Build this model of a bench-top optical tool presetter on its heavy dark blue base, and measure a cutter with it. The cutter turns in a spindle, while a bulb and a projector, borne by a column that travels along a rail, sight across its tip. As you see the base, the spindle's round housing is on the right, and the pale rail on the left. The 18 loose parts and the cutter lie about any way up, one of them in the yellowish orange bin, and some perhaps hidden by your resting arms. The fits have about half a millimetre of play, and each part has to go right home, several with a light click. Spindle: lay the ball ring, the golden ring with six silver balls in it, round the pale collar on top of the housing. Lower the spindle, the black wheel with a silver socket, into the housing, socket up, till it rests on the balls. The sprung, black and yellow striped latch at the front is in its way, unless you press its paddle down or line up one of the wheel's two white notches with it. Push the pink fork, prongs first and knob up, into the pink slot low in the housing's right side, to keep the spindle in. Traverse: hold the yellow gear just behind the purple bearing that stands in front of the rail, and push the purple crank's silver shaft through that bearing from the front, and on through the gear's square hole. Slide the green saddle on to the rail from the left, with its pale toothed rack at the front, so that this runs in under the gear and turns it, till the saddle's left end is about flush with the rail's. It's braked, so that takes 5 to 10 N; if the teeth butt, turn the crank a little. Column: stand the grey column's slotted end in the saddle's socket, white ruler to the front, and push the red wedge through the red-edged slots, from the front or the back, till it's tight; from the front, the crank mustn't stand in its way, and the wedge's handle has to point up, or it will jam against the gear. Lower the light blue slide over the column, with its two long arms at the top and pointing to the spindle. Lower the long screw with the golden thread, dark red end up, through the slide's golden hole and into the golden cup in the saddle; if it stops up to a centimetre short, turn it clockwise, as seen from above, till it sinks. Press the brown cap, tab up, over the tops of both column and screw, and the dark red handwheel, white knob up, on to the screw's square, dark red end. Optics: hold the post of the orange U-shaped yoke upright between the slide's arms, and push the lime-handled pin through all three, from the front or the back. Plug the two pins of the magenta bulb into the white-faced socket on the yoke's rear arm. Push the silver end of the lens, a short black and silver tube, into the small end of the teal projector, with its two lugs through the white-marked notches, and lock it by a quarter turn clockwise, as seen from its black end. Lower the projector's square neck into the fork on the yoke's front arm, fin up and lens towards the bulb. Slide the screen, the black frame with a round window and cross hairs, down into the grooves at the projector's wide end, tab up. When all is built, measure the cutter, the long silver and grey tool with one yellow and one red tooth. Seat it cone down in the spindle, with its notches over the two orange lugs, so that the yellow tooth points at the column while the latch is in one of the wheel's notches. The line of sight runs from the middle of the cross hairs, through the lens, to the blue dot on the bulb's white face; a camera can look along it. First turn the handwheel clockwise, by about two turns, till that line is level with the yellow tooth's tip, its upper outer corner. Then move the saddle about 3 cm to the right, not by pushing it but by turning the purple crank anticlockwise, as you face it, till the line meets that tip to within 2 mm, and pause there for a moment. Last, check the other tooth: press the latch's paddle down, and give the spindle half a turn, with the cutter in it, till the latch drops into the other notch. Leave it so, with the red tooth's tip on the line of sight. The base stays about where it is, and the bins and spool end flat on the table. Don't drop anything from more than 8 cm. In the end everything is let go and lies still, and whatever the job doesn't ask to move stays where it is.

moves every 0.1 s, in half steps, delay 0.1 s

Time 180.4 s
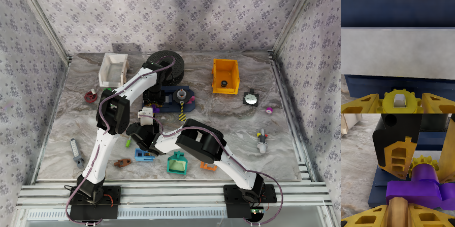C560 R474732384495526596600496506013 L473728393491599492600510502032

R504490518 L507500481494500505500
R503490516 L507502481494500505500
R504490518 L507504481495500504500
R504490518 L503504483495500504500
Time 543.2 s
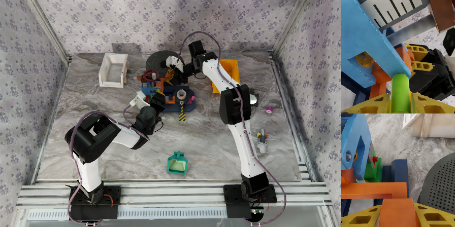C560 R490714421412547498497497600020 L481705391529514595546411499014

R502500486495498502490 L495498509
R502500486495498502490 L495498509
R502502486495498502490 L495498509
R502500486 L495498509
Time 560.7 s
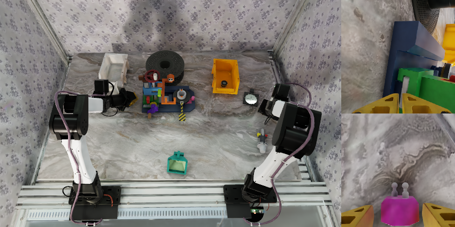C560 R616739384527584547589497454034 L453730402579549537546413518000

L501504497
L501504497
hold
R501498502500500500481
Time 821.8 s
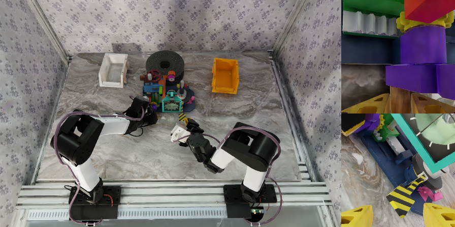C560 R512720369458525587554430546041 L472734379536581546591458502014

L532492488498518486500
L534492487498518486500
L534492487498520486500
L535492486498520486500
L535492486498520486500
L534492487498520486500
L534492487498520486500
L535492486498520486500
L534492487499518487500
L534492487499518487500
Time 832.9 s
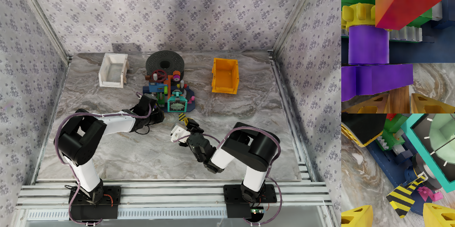C560 R512720369458525587554430546041 L480730379538581544590457501014

L509476511506502495500
L509480511506500495500
L509480509506500495500
L509480511506502495500
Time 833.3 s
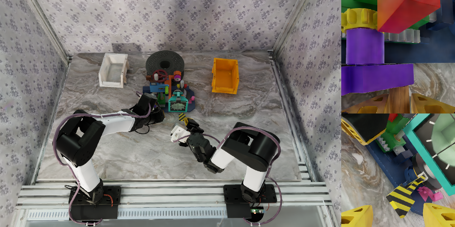C560 R512720369458525587554430546041 L480729379539581544590457500014

L507482510506500495500
L509482509506500495500
L507482510506500495500
L507482510506500495500
L507482510506500495500
L509482509506500495500
L509482509506502495500
L507482510506500495500
L506490504504502498500
L506496499
L508496499502502499500
L504502498
L501508497500502500500
L501508497
L499510498
L498514496499502503500
L498516496
L497516497
L497518497
L497520497
L495520498
L495522498
L497522497
L495522498
L495520498
L495522498
L497522497
L495522498
L495522498
L495522498
L495522498
L497522497
L495522498
L495522498
L497522497
L497522497
L495522498496500502500
L495522498
L495522498495500502500
L495522498492500501500
L497522497492500501500
L497522497492500501500
L497522497492500501500
L497522497492500501500
L497522497494500501500
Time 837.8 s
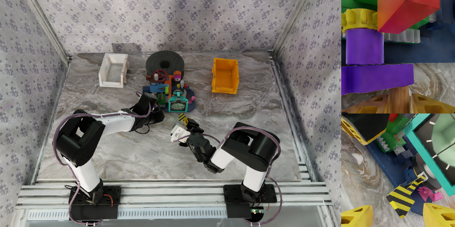C560 R512720369458525587554430546041 L480729379539581543590457501014

L497522497494500501500
L497522497494500501500
L497522497494500501500
L497522497494500501500
L497522497494500501500
L497522497494500501500
L497522497494500501500
L497522497494500501500
L497522497494500501500
L497524497494500501500
L497524497494500501500
L497524497494500501500
L497524497494500501500
L497524497494500501500
L497524497494500501500
L497524497494500501500
L495526498494500501500
L495526498494500501500
L497524497494500501500
L497524497494500501500
L497524497494500501500
L495526498494500501500
L497526497494500501500
L497526497494500501500
L497524497494500501500
L497524497494500501500
L497524497494500501500
L497524497494500501500
L496526495494500501500
L494526496
L496528495
L496528495496500502500
L493528494
L493530494
L493530494
L493530494
L493530494
L493530494
L495530494
L495530494
L493530494
L493530494
L493530494
L493530494
L493530494
L493530494
L493530494
L496528495
L496524495
L498522496498502501500
L498518496
L501516497499502498500
L501514497
L501514497
L501514497
L501514497
L501514497
L501514497
L501514497
L501514497
L501514497
L501514497
L501514497
L501514497
L501514497
L501514497
L501514497
L501514497
L501514497
L501514497
L501514497
L501514497
L501514497
L501514497
L501518497
L500524496
L498528496498502501500
L498534496
L498534496
L498534496
L498532496
L498534496
L498534496
L498534496
L498532496
L498534496
L498534496
L498532496
L498532496
L498532496
L498534496
L500526491496504502500
L500518485497508503500
L500518485497508503500
L500518485497508503500
L500522485495506504500
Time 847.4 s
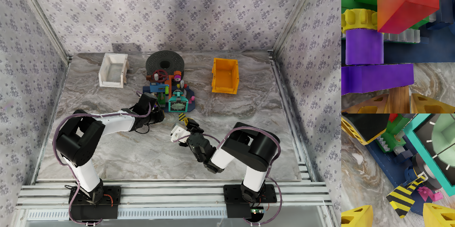C560 R512720369458525587554430546041 L480729379539582543590457500014

L499524483495506504500
L496526482495506504500
L496528482494506505500
L496528482494506505500
L496528482494506505500
L496528482494506505500
L496528482494506505500
L496528482494506505500
L496528482494506505500
L496528482494506505500
L496528482494506505500
L496528482494506505500
L496528482494504505500
L496528482494504505500
L496528482494504505500
L496528482494504505500
L499514489496504502514
L504498498499502498500
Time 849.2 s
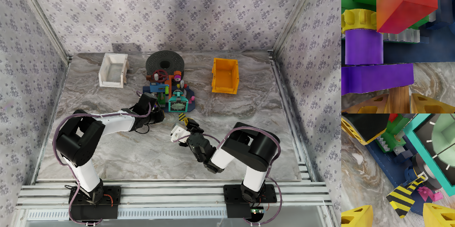C560 R512720369458525587554430546041 L481729379540581543590456499021

L499502498498500501505
L493506499
L493506499
L493506499
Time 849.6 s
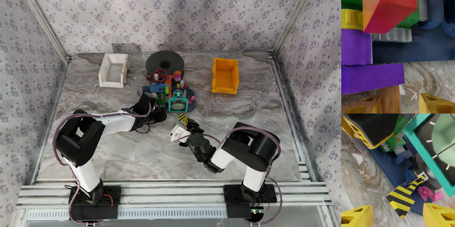C560 R512720369458525587554430546041 L481729379541581542590456498027

L493506499
L493506499
L493506499
L493506499
L493506499
L493506499
L493506499
L493506499
L493506499
L493506499
L493506499
L493506499
L493506499
L493506499
L488510499
L484512499
L479514498
L477518497
L477518497
L477518497
L477518497
L477518497
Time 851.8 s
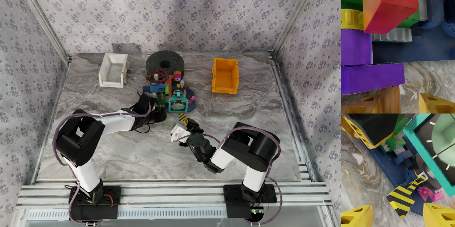C560 R512720369458525587554430546041 L481729379542581542589455498027

L477518497
L477518497
L477518497
L477518497
L477516497501496506500
L479516497499496507500
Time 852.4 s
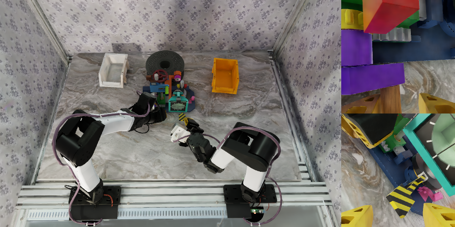C560 R512720369458525587554430546041 L481729379543580542589454496027

L479516498499494507500
L479516498496494506500
L481516498496494506500
L481516498496494506500
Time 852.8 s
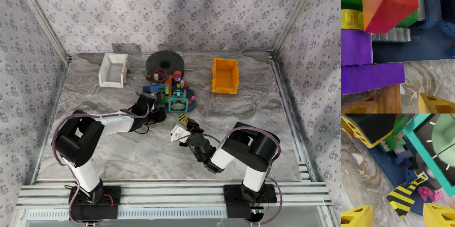C560 R512720369458525587554430546041 L481729379544579543588454495027

L483516497496496506500
L483516497494496507500
L485514496494496507500
L487514495494496507500
L487514495496496506500
L487514495496496506500
L489514494496496506500
L489514494496498506500
L489514494495498504500
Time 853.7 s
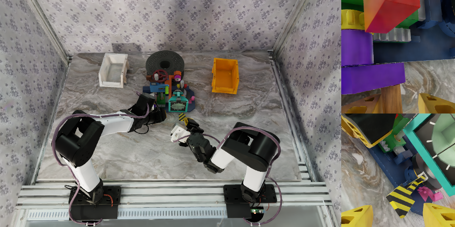C560 R512720369458525587554430546040 L481729379543579543589454496026

L490512493495498504500
L490512493495498504500
L490512493495498504500
L493510494
L496508495
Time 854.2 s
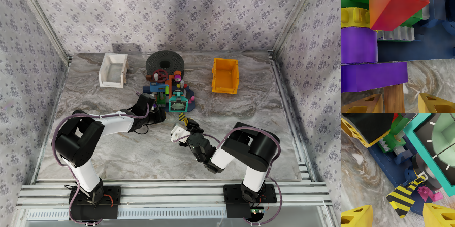C560 R512720369458525587554430546040 L480729379542580542589455496026

L497506497
L499504498
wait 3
L499502503500496500493
L499502503500494500493
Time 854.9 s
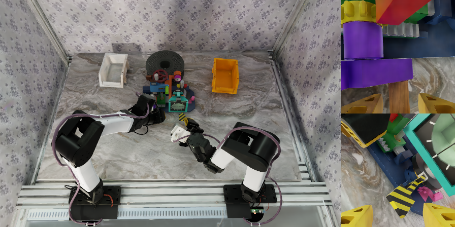C560 R512720369458525587554430546040 L480730378541581542590456497023

L499502503500494500482
L501502502500496500486
L503502501500498500493
L503502501500498500494
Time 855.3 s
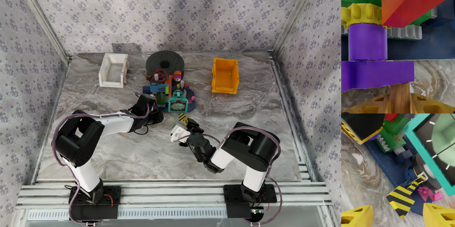C560 R512720369458525587554430546040 L479730379540581543590456499013

L503502501500498500494
hold
hold
hold
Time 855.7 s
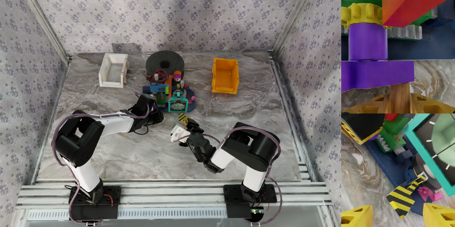C560 R512720369458525587554430546040 L479730379541581543590455499013

hold
L499504498501498502509
L500508496502498504500
L496512495500498504500
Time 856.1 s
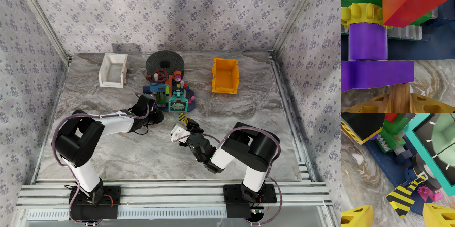C560 R512720369458525587554430546040 L479730379540581543590456500013

L491518495
L493518494
L491518495498500505500
L493520494
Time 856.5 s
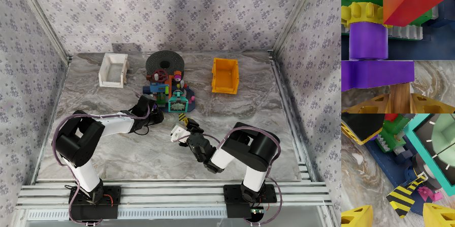C560 R512720369458525587554430546040 L479730378540581544590456500013

L491520495
L491520495
L492518497499500503500
L494518496
L497516497
L499512498501502502500
L498510496
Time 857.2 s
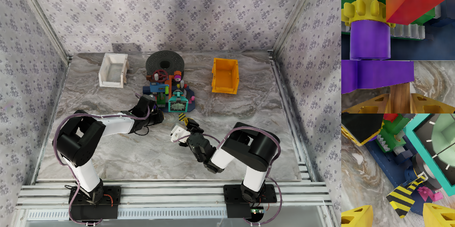C560 R512720369458525587554430546040 L479731378540580544590456500013

L497508499
L497508499
L497508497
L498508496
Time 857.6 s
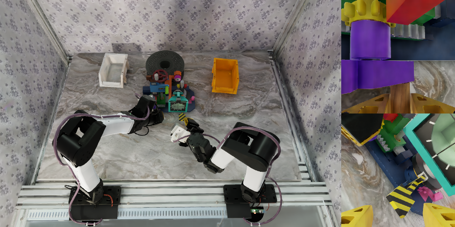C560 R512720369458525587554430546040 L479731379540580545590456500013

L498508496
L497508497
L497508499
L497508499
L498508496
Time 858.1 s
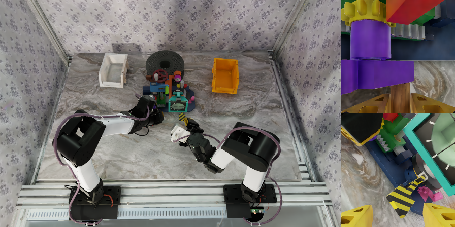C560 R512720369458525587554430546040 L479731379539580545590456499013

L498506496
L501504497
L501504497
L501502497
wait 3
L498504496
L495508498
L497506497
L498506496
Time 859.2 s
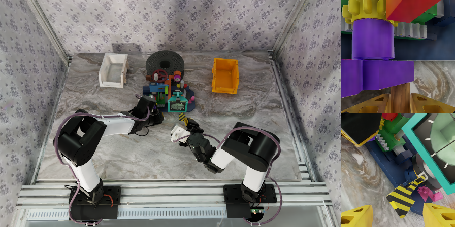C560 R512720369458525587554430546040 L479732379539580545590456499013

L498504496
L501504497
L501504497
L500504496
L500504496
L500504496
L501504497
L501504497
L501504497
L501502497
L501502497
L501502497
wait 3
L498504496
L496506495
L497506497
L497506497
L497504497
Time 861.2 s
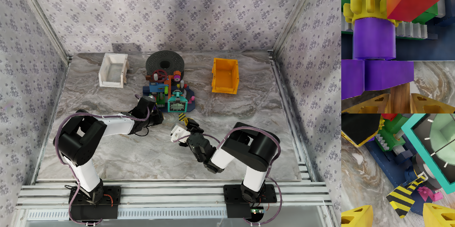C560 R512720369458525587554430546040 L479732379539580545590457499013

L497504499
L497504499
L497504499
L499504498
L499502498
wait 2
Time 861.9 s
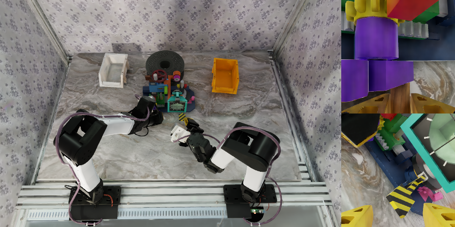C560 R512720369458525587554430546040 L479732379539580545590457499013

hold
L503500497499500498514
L505498498499502498505
L507492501501502497514
L508488503503500497510
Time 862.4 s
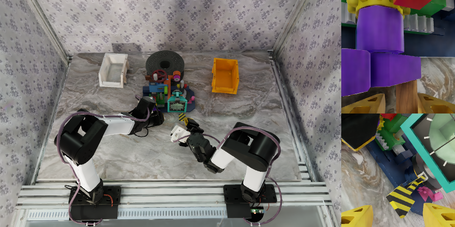C560 R512720369458525587554430546040 L479734378539581544590457499025

L506488504502500499508
L501492502
L501492502
L501492502
L497486499
L495480494
L491468489
L487460482
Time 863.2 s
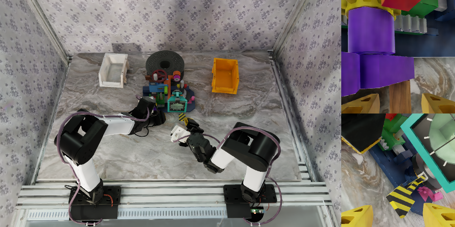C560 R512720369458525587554430546040 L479733378541580543590456498032

L482450475
L483440477
L491440491509500496500
L503438507514500492500
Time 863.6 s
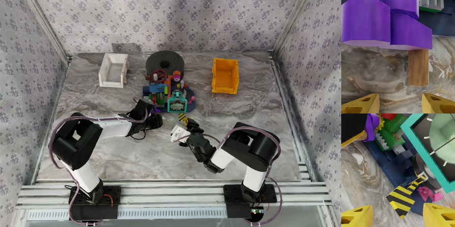C560 R512720369458525587554430546040 L475733371537585538592460501032

L511440519517500490500
L515438524517500490500
L513438525519498489500
L513438525519500489500
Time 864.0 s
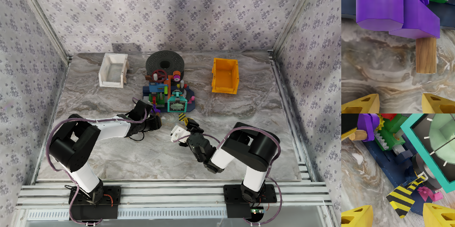C560 R512720369458525587554430546040 L475732371537585538591460501032

L515442524517500490500
L512456521514500492500
L510472517511500495500
L509482516507500497500
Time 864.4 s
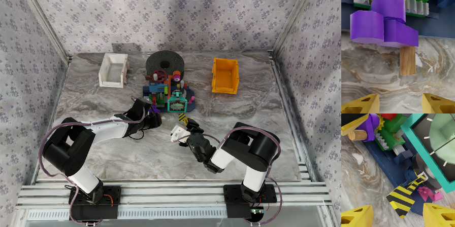C560 R512720369458525587554430546040 L475728372539582541590457500032

L508482514507498497500
L508482514507498497500
L508484514507498497500
L506486513505498498500
L504490509
L502496504
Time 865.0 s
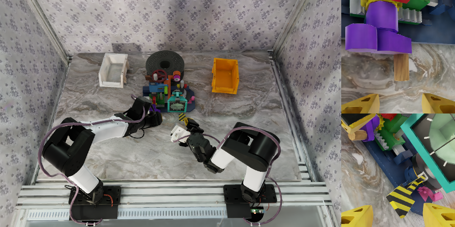C560 R512720369458525587554430546040 L476726373540581543590456499032

hold
hold
hold
R508484490
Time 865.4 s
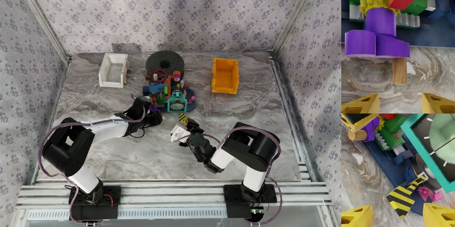C560 R512720369458525587554430546040 L476726374540581544590456499032

R518468481
R523456474
R526454471
R524472476492504497494
